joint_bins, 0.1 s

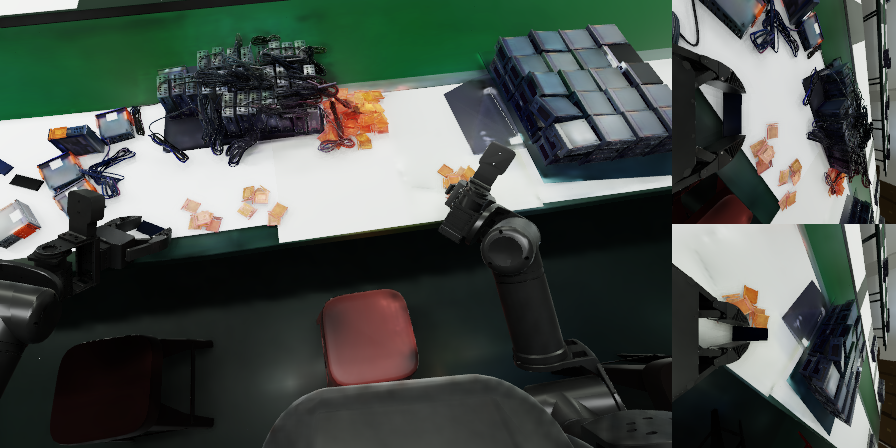R joints -10 -16 2 -110 -67 45 -78, 506 -352 17, 54 -48 -69, -67 -74 0, 28. L joints -13 64 -16 -99 49 40 -19, 528 369 12, 62 -36 -70, -50 -87 0, 72. Camera 140 24 734, 42 -6 -91, -15 -99 0

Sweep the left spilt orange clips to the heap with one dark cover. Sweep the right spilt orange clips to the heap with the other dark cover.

126 130 131 130 129 127 127 61 120 128 120 137 117 119 108 183
